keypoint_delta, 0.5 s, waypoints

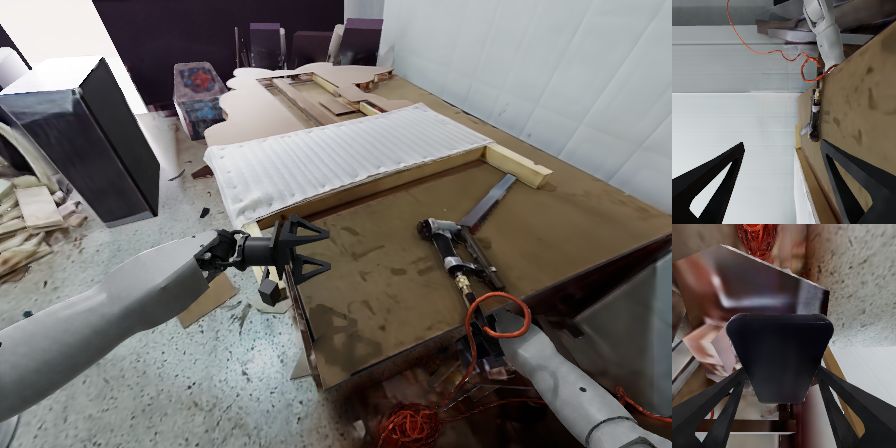R 544 937 358, 25 97 7, -29 0 96, 82. L -21 380 314, 100 -1 -1, 1 100 0, 89. Base. Camera 545, 0 70 72, 100 0 0

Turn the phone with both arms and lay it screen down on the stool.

R508525498498500513506501487 L500500500500504500500495500 B500500500
